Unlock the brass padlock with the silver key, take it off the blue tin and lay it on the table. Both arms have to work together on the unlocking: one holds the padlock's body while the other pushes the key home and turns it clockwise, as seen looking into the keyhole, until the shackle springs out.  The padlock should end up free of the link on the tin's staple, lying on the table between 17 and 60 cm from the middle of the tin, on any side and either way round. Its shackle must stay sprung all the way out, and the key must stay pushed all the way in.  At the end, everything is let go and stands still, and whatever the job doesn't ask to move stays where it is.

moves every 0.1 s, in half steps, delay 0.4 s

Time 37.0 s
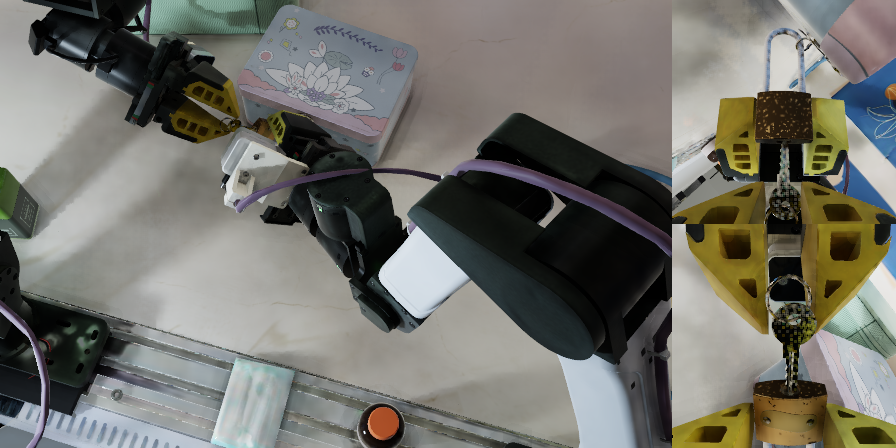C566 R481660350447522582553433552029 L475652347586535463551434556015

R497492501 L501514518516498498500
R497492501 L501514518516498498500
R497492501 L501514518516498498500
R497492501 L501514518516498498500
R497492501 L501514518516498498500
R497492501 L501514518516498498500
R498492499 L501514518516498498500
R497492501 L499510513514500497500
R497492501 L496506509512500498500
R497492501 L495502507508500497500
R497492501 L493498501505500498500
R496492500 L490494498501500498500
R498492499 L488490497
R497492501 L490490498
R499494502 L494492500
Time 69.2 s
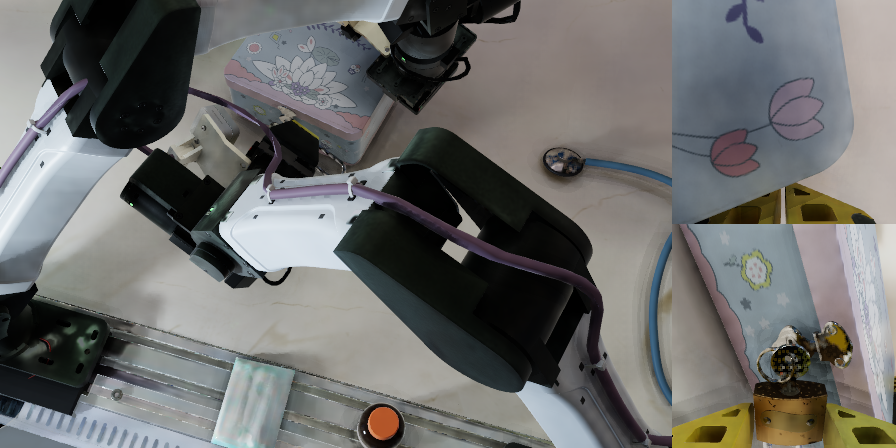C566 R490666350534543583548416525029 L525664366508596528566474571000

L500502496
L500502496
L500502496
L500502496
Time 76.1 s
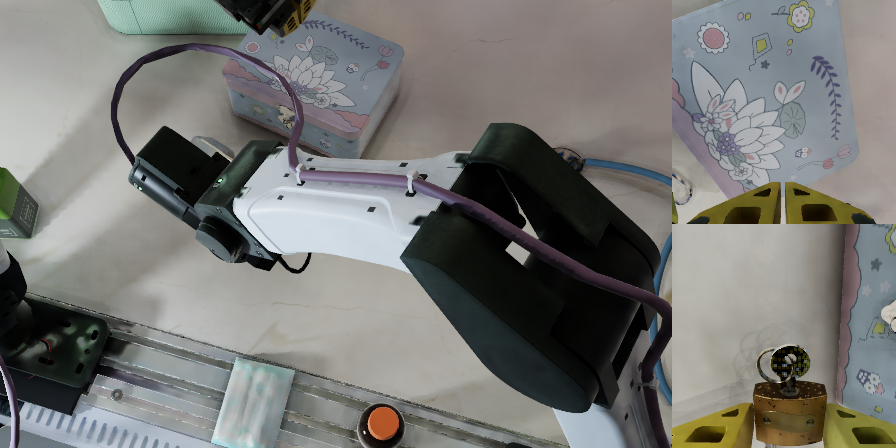C566 R488670337516579559539440570029 L489639369527595516568469567000

R486482470462480508490 L431492504493526480500
R487484469462480508490 L429492499491528479500
R488488467462480508490 L430494492489528480500
R489492465460480507490 L427496489487526479500
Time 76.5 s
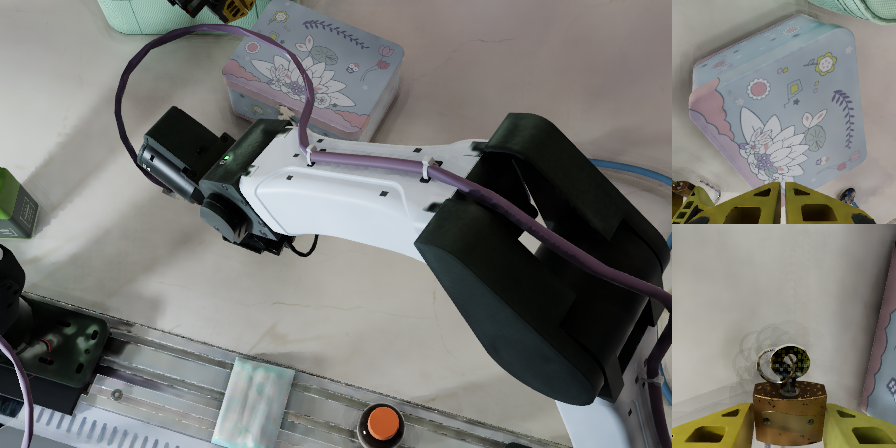C566 R487671334511588546535453581029 L476637373537592512568465564000

R489496463458480506490 L426494486487528479500
R489500463459480505490 L429494488487526479500
R490508457453478504490 L460496488489522485500
R488520450445474501490 L490498492490520487500
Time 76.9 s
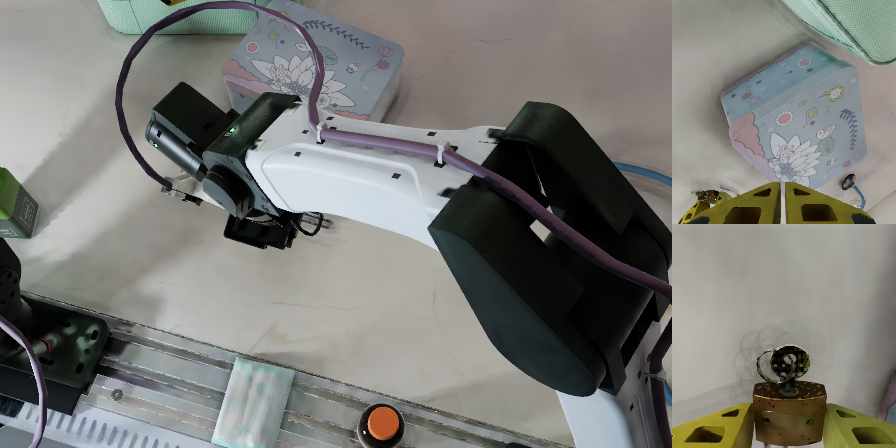C566 R486671332505594534530466589029 L463636376545589508569459560000

R470530448450478501490 L510502491491516490500
R456530449460484498490 L513502495490510492500
R449524451468488500490 L512504496492508494500
R451520451474490500490 L510504498492506494500
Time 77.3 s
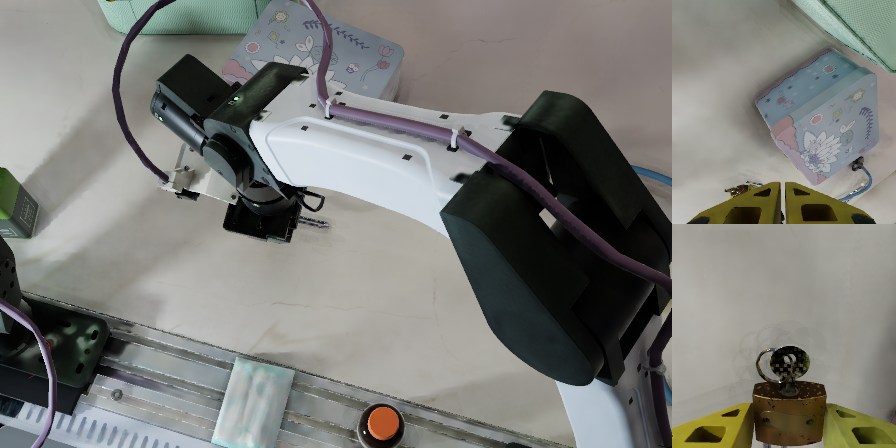C566 R484669330499598521523480595029 L451635376551586503570457557000

R459520453477492499490 L507504499493504495500
R470518457479496498490 L505502498495502496500
R476516464482498497490
R479512467482500497490
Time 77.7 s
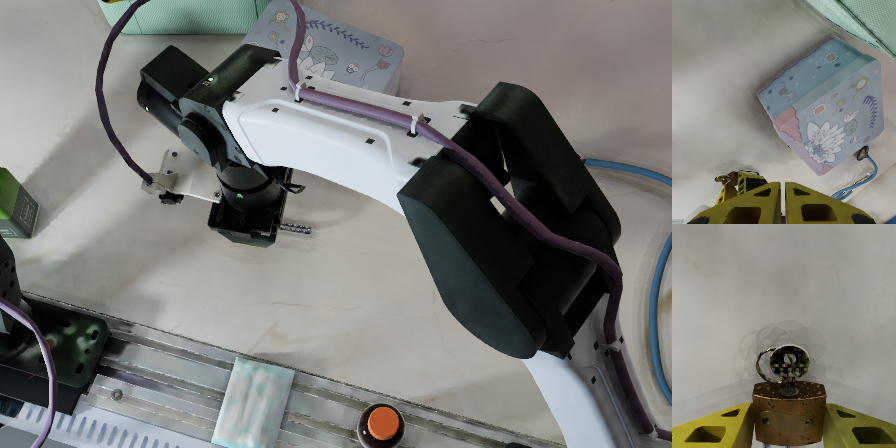C566 R480672329498600510518491598029 L451634375552585500572456554000

R479512467484500498490
R480512466484500498490
R480512464482500497490
R480514466484500498490
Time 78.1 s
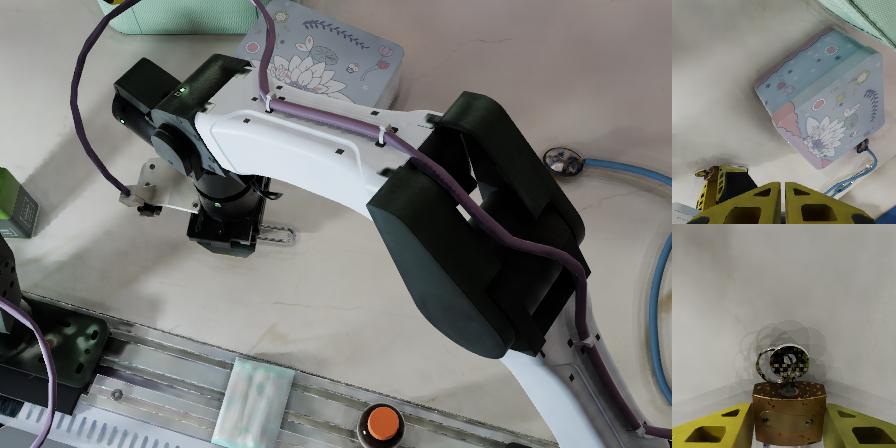C566 R474674327498600507514494599029 L452635375554584497572456554000

R485512468484500498490
R493512469484500498490
R497510471484502498490
R497510471484502498490
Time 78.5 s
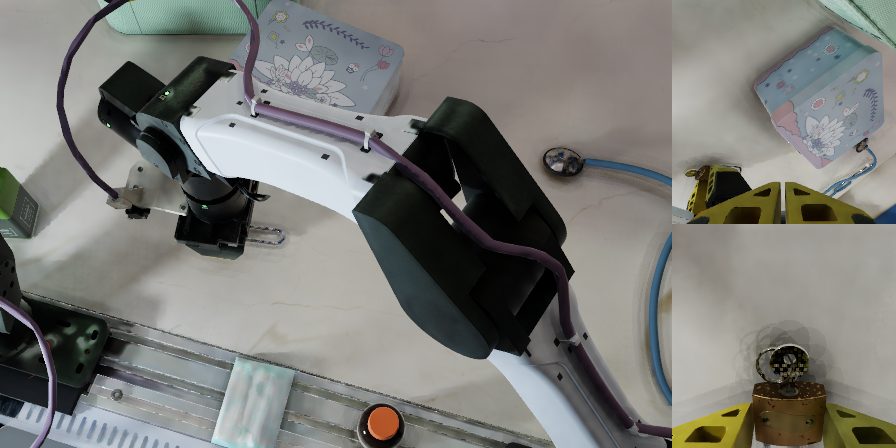C566 R471674326497600506514494599029 L452635375555584496572456554000

R496508472484502498490
R496510472484500498490
R498508473486500496490
R503508477489500495490
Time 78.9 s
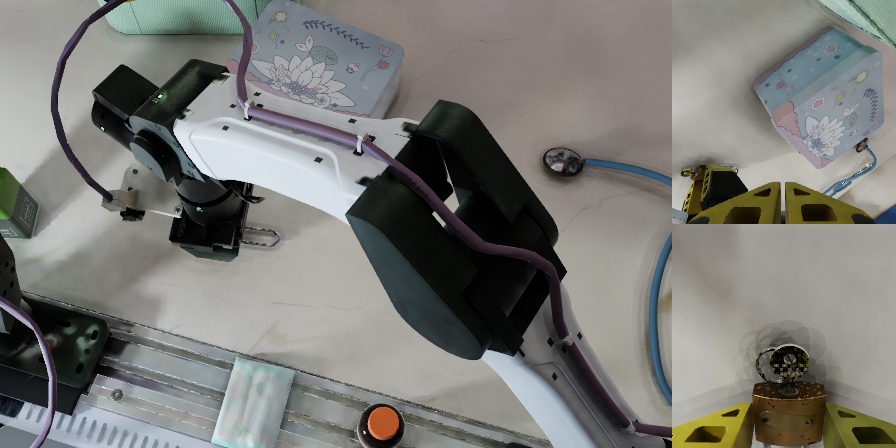C566 R470675326497600506514494599029 L452635375555584496572456554000

R502504486493500497490
R503502493
R503502499
R504502502
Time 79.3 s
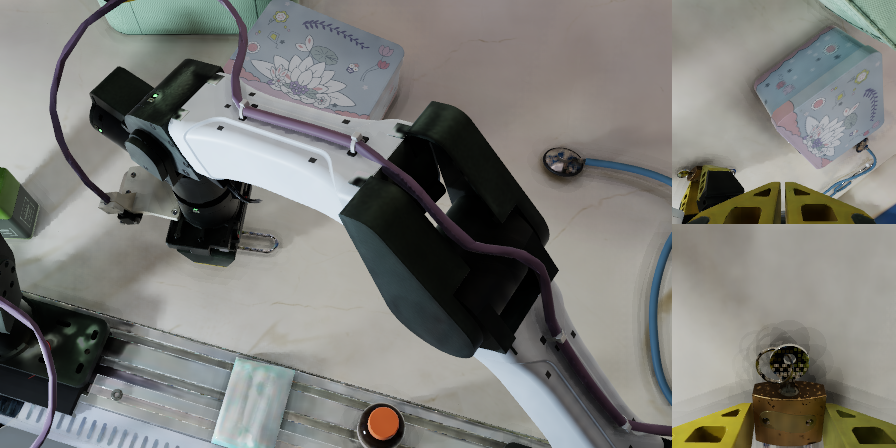C566 R469676324498600502515499599029 L452635375555584496572456554000

hold
hold
hold
hold
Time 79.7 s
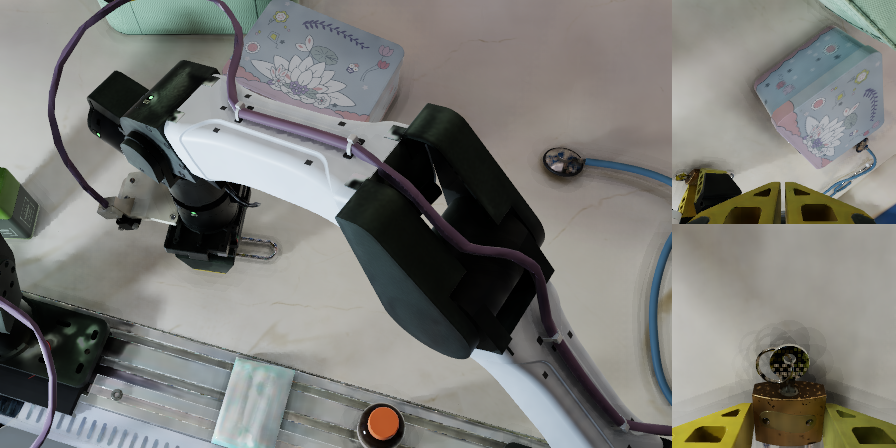C566 R469676322498600499515501599029 L452635375555584496572456554000

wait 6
R502502501502500501514
R502502501500500500511
R500502500500500500510
hold
hold
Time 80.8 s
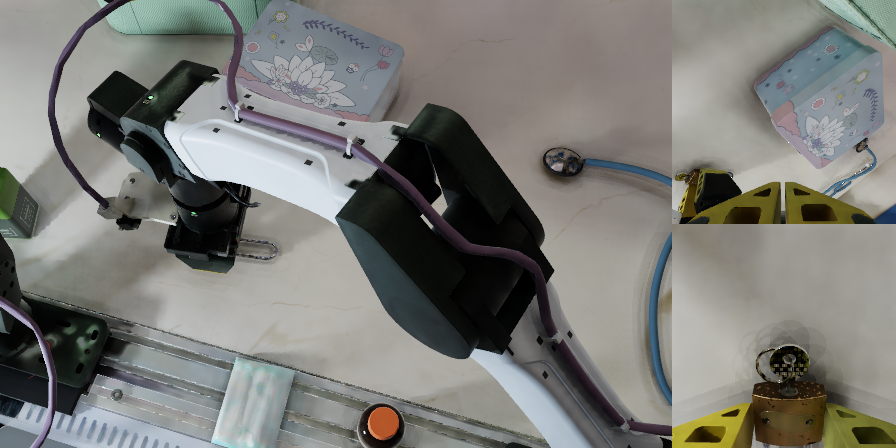C566 R469676322498600499515502599029 L452635375555584496572456554000

hold
R500486500
R500472500
R500442500
R499414502
R499390502
R503378499
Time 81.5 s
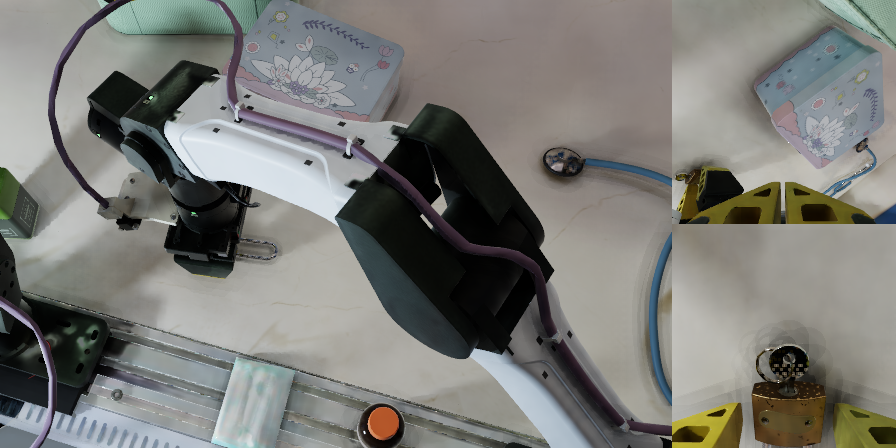C566 R469676322499600499515502599040 L452635375555584496572456554000

R509406495
R513442490
R519478486496500494500
R515484489
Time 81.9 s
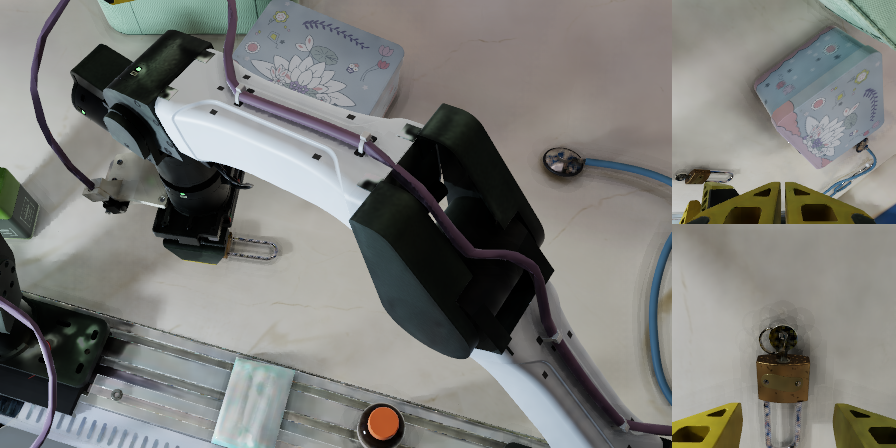C566 R467666323498600499515501599040 L452635375555584496572456554000

R507484494
R505484498
R503484497
R500484500
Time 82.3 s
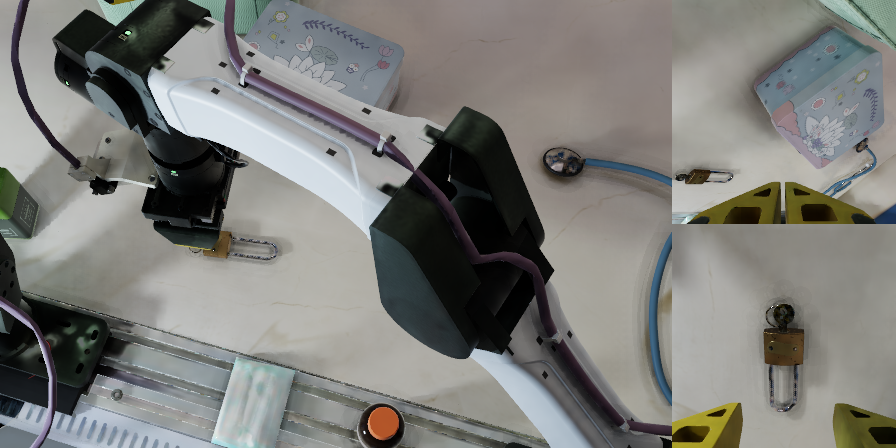C566 R468658323498600499515501599040 L452635375555584496572456554000

R500484500
R499486502
R497486501
R497486501
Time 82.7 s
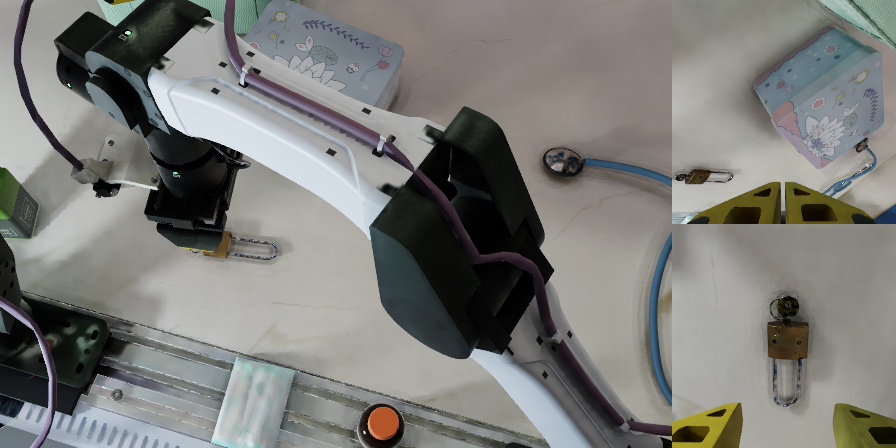C566 R469658322500600498515502599040 L452635375555584496572456554000

R497486501
R497486501
R497488501
R499494502
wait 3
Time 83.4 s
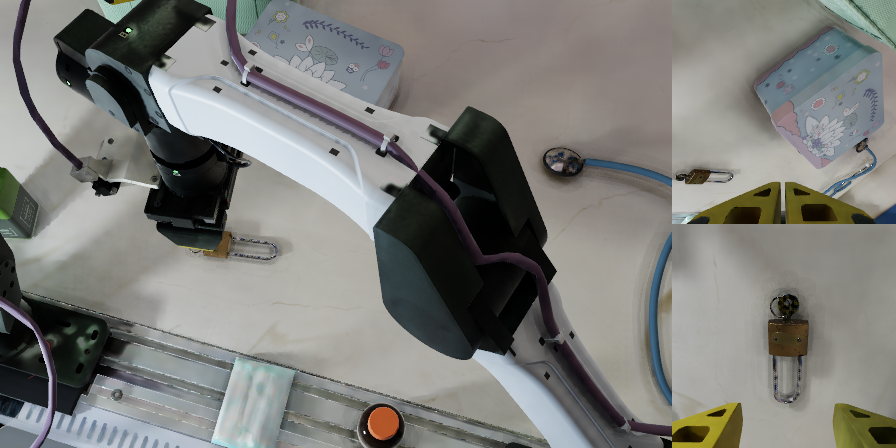C566 R469657322499600498515502599040 L452635375555584496572456554000

L499500502500500500539
L499500502500500500539
L500500500500500500523
hold
hold
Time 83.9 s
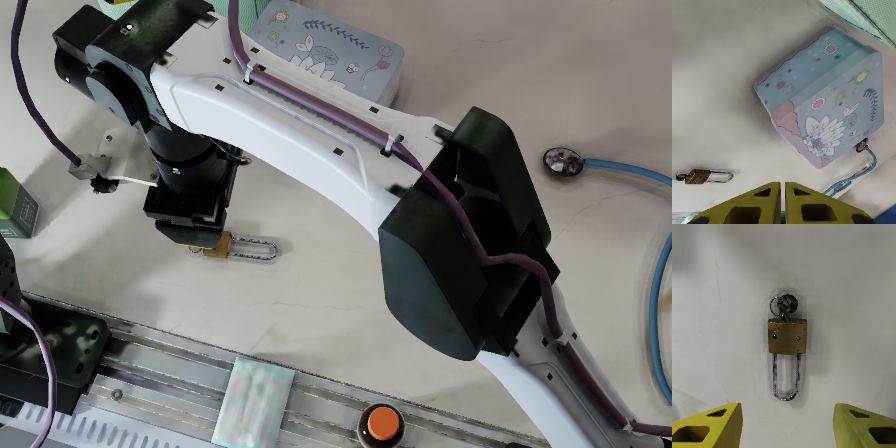C566 R469656322498600499515502599040 L452635375555584496572456554000

hold
hold
hold
hold
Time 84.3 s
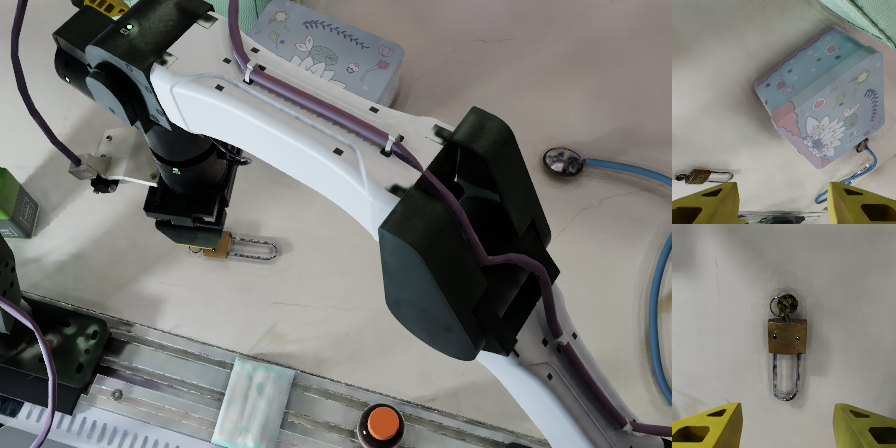C566 R469656322498600499515502599040 L452635375555584496572456554039

hold
hold
hold
hold
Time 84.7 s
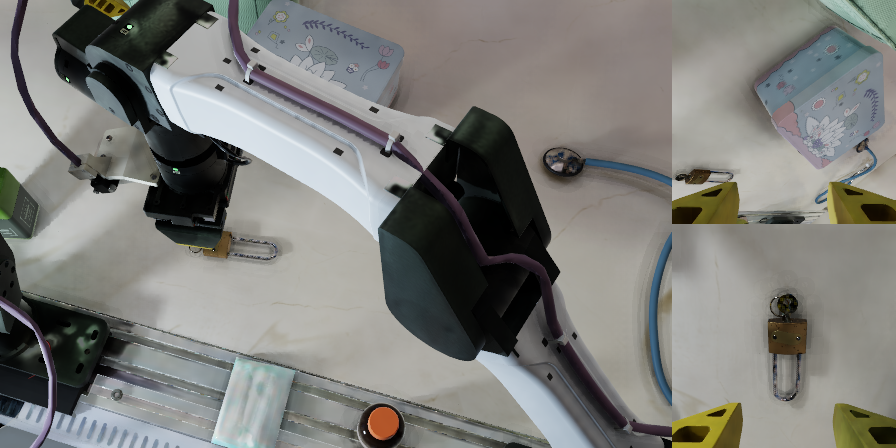C566 R469656322498600499515502599040 L452635375555584496572456554039

hold
hold
hold
hold
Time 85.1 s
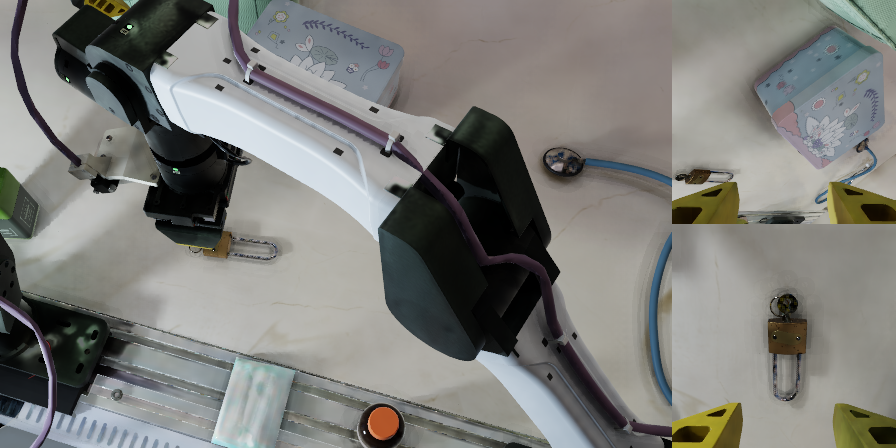C566 R469656322498600499515502599040 L452635375555584496572456554039

hold
hold
hold
hold
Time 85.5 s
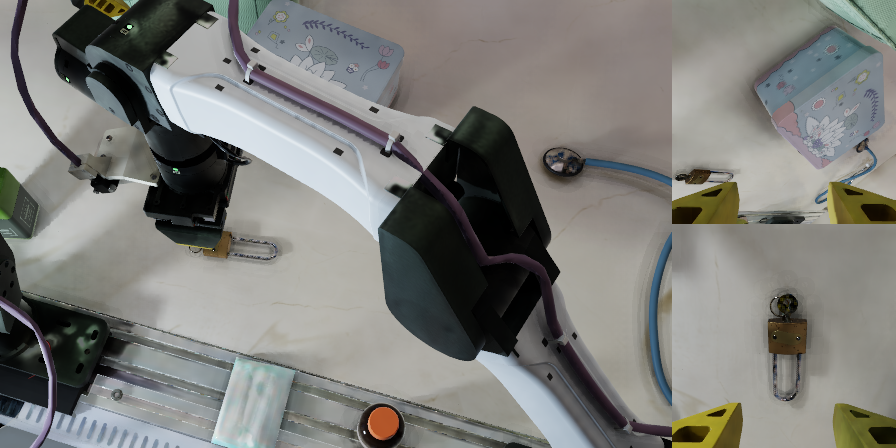C566 R469656322498600499515502599040 L452635375555584496572456554039

done
